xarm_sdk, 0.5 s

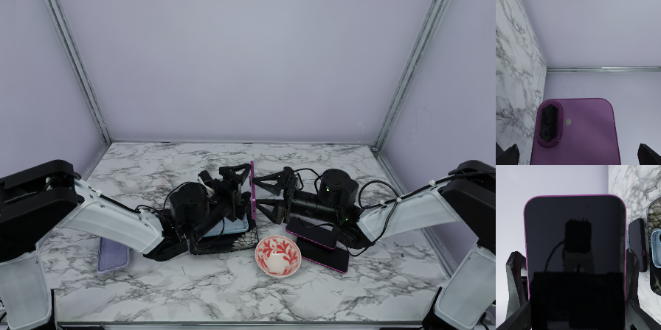R 271 -32 194, 34 94 -3, -3 -2 -100, 72. L 304 -5 197, 78 -62 0, 1 1 100, 94. Camera -175 0 652, 77 -1 -64, 0 -100 2
right.set_servo_cartesian([271.4, -31.8, 194.4, -91.6, 1.1, -20.0])
right.set_gripper_position(644)
left.set_servo_cartesian([304.2, -4.9, 197.1, 89.8, 0.8, 51.4])
left.set_gripper_position(849)

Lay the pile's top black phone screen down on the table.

right.set_servo_cartesian([271.5, -31.7, 194.3, -91.6, 1.1, -20.0])
right.set_gripper_position(493)
left.set_servo_cartesian([306.4, -14.6, 195.1, 89.6, 1.6, 50.5])
left.set_gripper_position(850)
